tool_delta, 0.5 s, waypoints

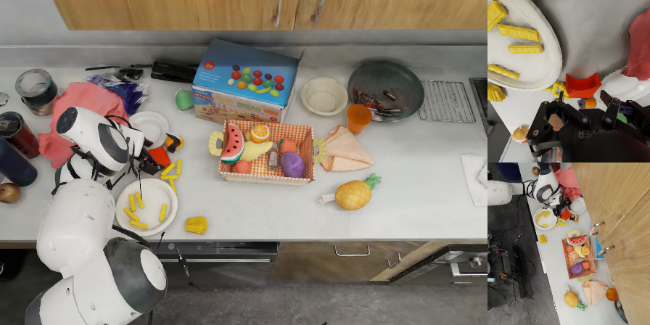R -267 1041 554, 39 90 20, -46 0 89, 88. Camera 1073, 0 89 46, 100 0 0

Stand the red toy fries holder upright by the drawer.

R502500501500502500499
